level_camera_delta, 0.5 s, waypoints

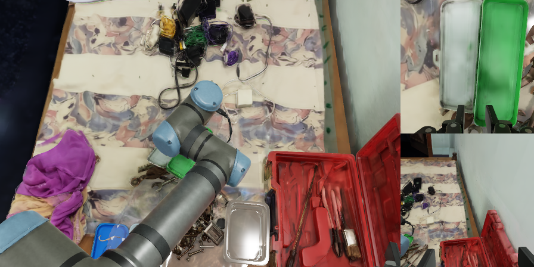R 261 429 53, 24 57 79, 97 -10 -22, 88. L -66 1030 454, -25 97 3, 86 24 -44, 26. Camera 1160, 0 90 43, 100 0 0

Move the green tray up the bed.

L533499536499506504501
